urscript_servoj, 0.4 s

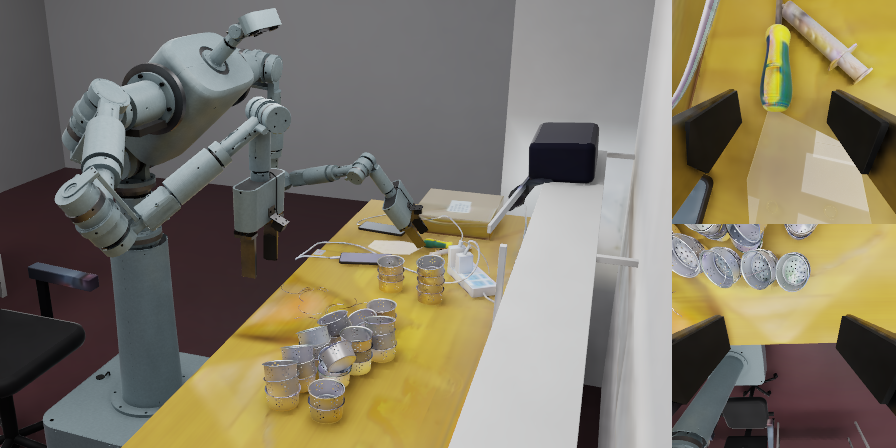R joints 8 37 59 -116 82 124 50, 383 -418 297, -3 0 -100, -1 -100 0, 88. L joints -129 -83 109 -116 22 84 -24, 500 481 43, 49 29 -82, 16 -96 -24, 72. Camera 1002 -1675 887, -32 88 -34, 94 34 0
servoj([0.1398, 0.6398, 1.0275, -2.0278, 1.4304, 2.1679, 0.8744]) # right
rq_move(1) # right
servoj([-2.2589, -1.4532, 1.9058, -2.0171, 0.3841, 1.4721, -0.4106]) # left
rq_move(45) # left

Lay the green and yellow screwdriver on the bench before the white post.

servoj([0.1344, 0.6382, 1.0269, -2.0352, 1.4300, 2.1641, 0.8790]) # right
servoj([-2.2813, -1.4391, 1.8783, -1.9598, 0.3505, 1.4270, -0.4083]) # left
rq_move(121) # left
